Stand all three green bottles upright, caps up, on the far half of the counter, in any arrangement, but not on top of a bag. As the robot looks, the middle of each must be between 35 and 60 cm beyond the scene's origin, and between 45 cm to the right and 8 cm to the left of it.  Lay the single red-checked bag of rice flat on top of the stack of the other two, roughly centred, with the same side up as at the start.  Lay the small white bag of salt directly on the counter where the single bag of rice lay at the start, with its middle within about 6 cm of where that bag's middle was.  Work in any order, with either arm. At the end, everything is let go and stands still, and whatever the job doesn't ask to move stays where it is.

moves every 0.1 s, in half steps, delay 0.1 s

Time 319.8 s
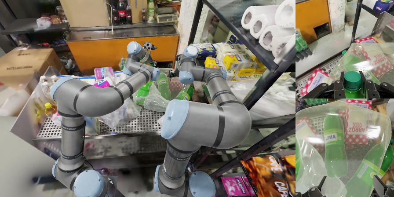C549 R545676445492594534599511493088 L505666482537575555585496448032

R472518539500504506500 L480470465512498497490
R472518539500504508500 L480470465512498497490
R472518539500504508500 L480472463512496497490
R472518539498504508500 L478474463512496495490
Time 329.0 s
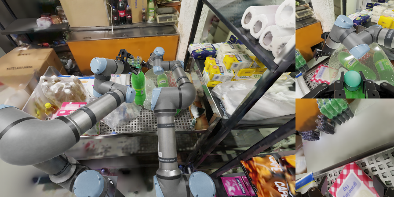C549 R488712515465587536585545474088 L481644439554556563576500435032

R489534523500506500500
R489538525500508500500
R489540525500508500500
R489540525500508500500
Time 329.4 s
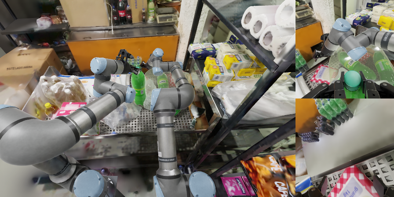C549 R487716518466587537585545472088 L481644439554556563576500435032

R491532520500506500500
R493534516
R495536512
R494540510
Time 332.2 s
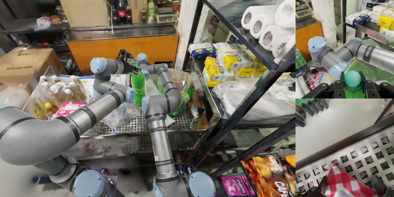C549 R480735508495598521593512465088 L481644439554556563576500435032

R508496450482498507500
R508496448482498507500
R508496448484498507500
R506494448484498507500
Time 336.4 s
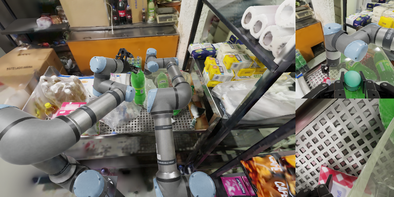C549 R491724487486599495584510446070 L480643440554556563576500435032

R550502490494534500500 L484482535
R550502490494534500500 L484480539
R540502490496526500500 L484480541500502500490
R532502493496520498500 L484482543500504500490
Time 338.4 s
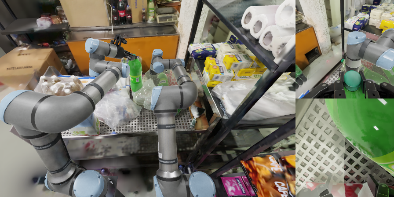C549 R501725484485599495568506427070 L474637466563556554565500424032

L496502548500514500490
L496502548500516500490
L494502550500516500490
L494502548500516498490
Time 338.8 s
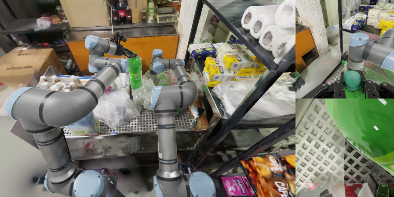C549 R501725484485599495568506427070 L474638471566556550560500420032

L494502548500514498490
L494502548500514498490
L496502548500514500490
L496502548500514500490
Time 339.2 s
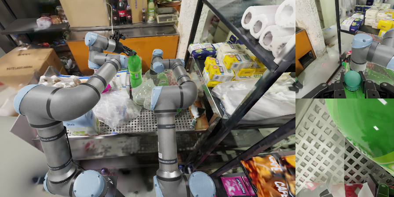C549 R501725484485599495568506427070 L473638477569556546555500417032

L496502548500516500490
L494502548500516500490
L494502548500516500490
L494502548498514500490
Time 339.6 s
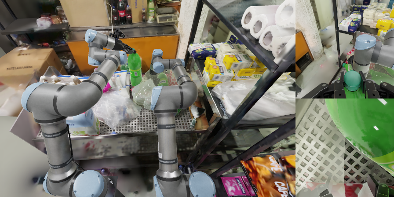C549 R501725484485599495568506427070 L472638483572556542550500413032

L494502548498514498490
L496502548498514498490
L496502548500514498490
L496502548500516500490
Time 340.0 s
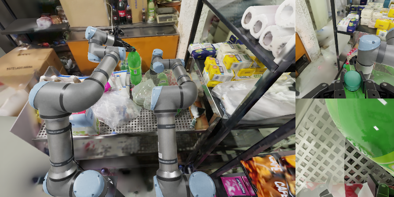C549 R501725484485599495568507427070 L472638489574556537545500411032

L496502548500516500490
L494504548500516500490
L494504548500514500490
L494504546500514498490
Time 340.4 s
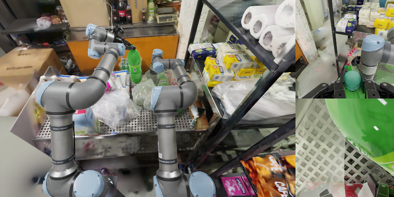C549 R501725484485599495568507427070 L471638495576556532539500408032

L496506546500514498490
L496510544500512498490
L496514544500512498490
L497514534498510500490
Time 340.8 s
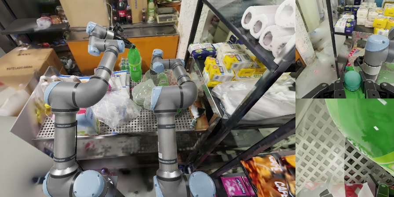C549 R501725484485599495568507427070 L470639501578555528534500406032

L497518530498508500490
L499522524
L499526522
L501528520
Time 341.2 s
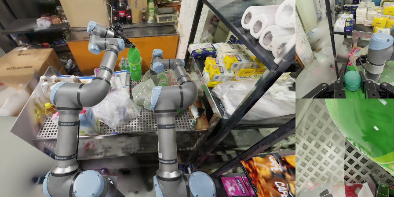C549 R501725484485599495568506427070 L470641505579556526531500405032

L501526518
L501526516
L501520514
L500520510
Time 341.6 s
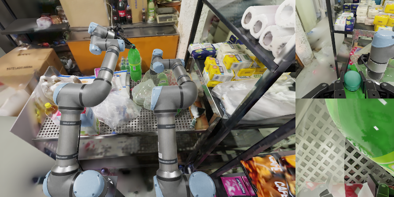C549 R501725484485599495568506427070 L470644507579556525530500405032

L500518508
L500518504
L500518504
L500516502
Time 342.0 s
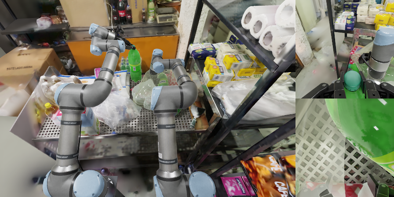C549 R501725484485599495568506427070 L470646508579556525530500405032

L500518502
L500518502
L500516502
L502514502
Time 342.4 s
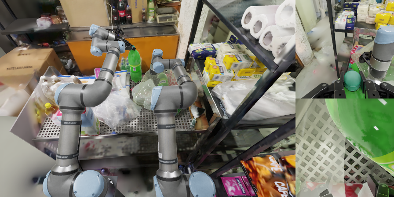C549 R501725484485599495568506427070 L470648509579556525530500405032

L502514502
L502512502
L502512500
L502512500
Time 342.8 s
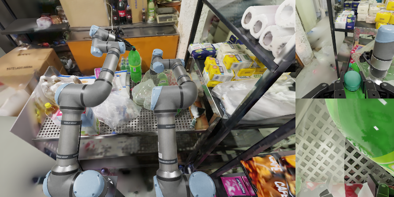C549 R501725484485599495568506427070 L470649509579556525530500405032

L500510500
L500510500
L500508500
L502510500
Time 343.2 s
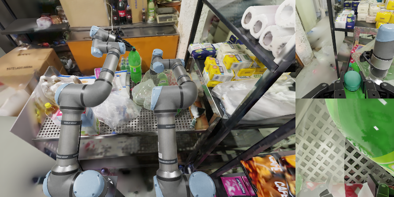C549 R501725484485599495568506427070 L470650509579556525530500405032

L502510500
L502512500
L502512498
L500510498
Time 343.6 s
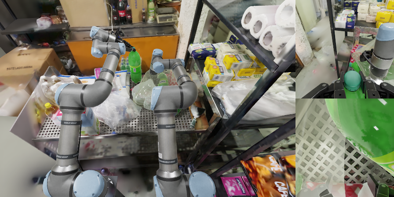C549 R501725484485599495568506427070 L470651509579556525530500405032

L500506498
L500502498
hold
hold
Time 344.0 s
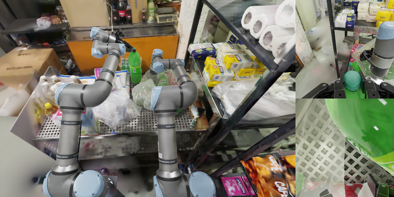C549 R501725484485599495568506427070 L470652509579556525530500405032

L500500498500500498528
L500500500500500498528
L500500500500500500528
L500500500500500500528
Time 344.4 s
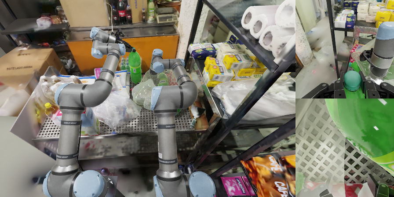C549 R501725484485599495568506427070 L470651509580555525530500405035

L500504500500500500521
L500508502498500502507
L500508502
L500508502
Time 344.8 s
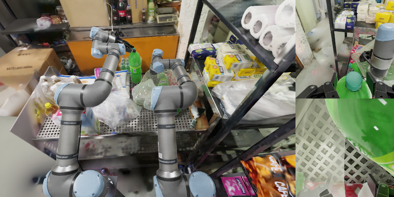C549 R501725484485599495568506427070 L470651509580555525530500405060

L500508502
L502508500
L502504500
hold
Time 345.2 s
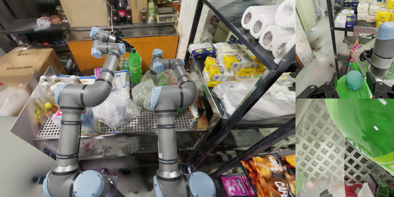C549 R501725484485599495568506427070 L470651509579556525530500405060

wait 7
L490492494
L481486489
L473480481
L467476477
L465474476
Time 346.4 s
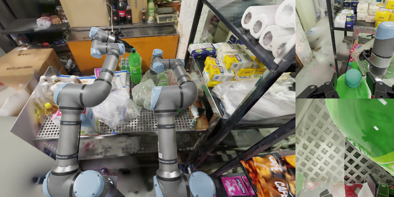C549 R501725484485599495568506427070 L469651508579556525530499405060

L465476476
L469480471500498502500
L470486465500496504500
L477492469500494506500
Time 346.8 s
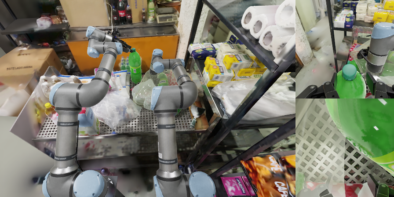C549 R501725484485599495568506427070 L465649505579556525530499405060

L484500465500494508500
L488508464500492510500
L494512460501492512500
L496516458501490512500
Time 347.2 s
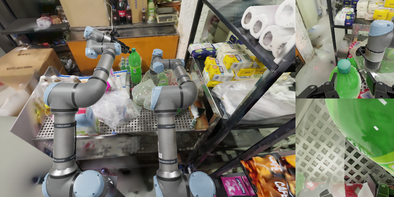C549 R501725484485599495568506427070 L462649501577558527532500405060

L498518456501490512500
L498520456499490512500
L498520456499490512500
L498520456499490514500
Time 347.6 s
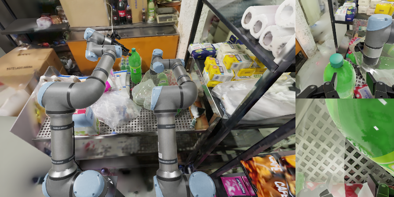C549 R501725484485599495568506427070 L462651496573562529536502407060

L498520456499490514460
L500520456499490514460
L500520456501490514460
L500520454501490514490
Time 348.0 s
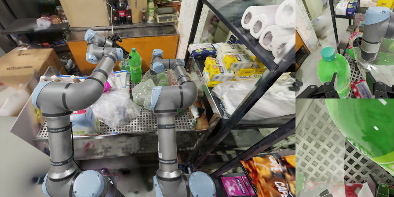C549 R501725484485599495568506427070 L462654491568566532540503408052

L500520454501490512460
L498520454501490512469
L498520456499488512480
L498520456499488514481
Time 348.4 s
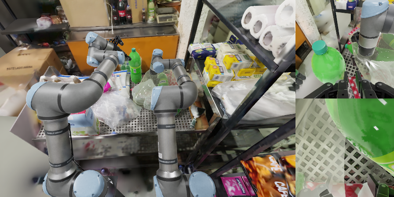C549 R501725484485599495568506427070 L462657485563570535543506410013

L499516466498492510493
L501516466500492510500
L501518466500492510500
L500520464501490512500
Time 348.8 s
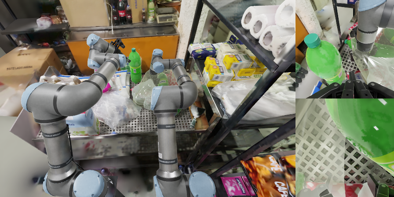C549 R501725484485599495568506427070 L462659481558573537547507412000

L500522462499490512500
L498522460499490514500
L498522458499490514500
L498524458499490514500
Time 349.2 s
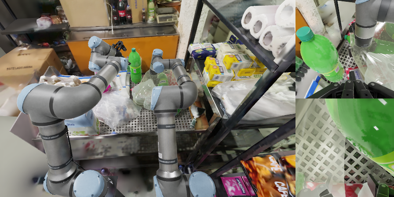C549 R501725484485599495568506427070 L462662476553576538550509414000

L498522460501490512500
L500526462501490512500
L500528464501490514500
L501530466499490514500
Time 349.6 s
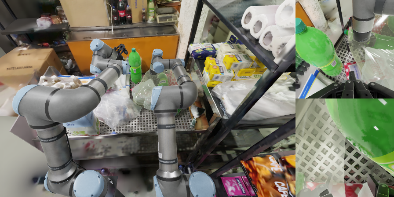C549 R501725484485599495568506427070 L462665471547579540552512416000

L501532466499488514500
L501534466499488514500
L501534468499488514500
L501536470501488514500
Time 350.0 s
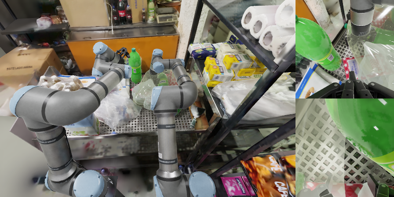C549 R501725484485599495568506427070 L462669467540581542555514418000

L501538474501490514500
L501540476501490514500
L501542478499490514500
L501542480499490514500
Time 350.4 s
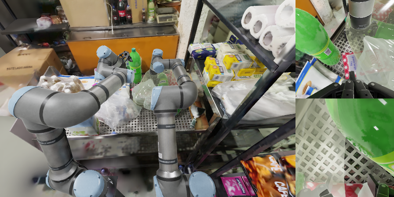C549 R501725484485599495568506427070 L462674464534584543558518421000

L501542480499488514500
L501534484501490512500
L501534488500492510500
L502536490500492510500
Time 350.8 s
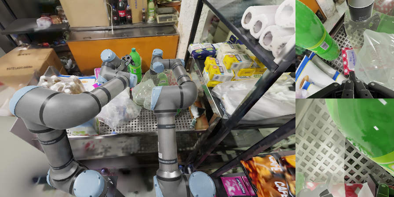C549 R501725484485599495568507427070 L462679462527586544560521423000

L504540492500492510500
L504544492499490512500
L504548494499490512500
L504550494499490512500
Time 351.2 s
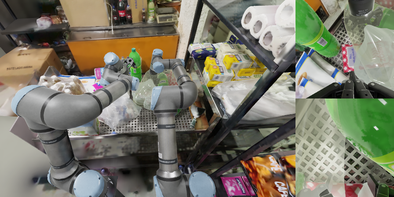C549 R501725484485599495568507427070 L463683460522586545562523425000

L502550494499490512500
L502550494499490512500
L502552494499490512500
L504552494499490514500
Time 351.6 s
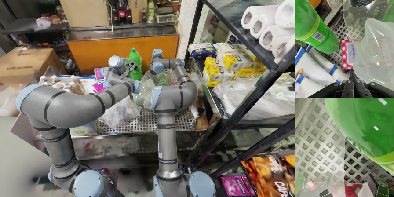C549 R501725484485599495568507427070 L463689460516588545564526428000

L504552496499490514500
L504552496499492514500
L504550496499492512500
L504550496499492512500
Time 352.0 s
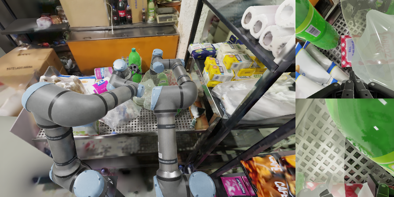C549 R501725484485599495568507427070 L463695459509589545565529430000

L502550496499490512500
L502552496501490512500
L502552496501490512500
L504552496501490512500
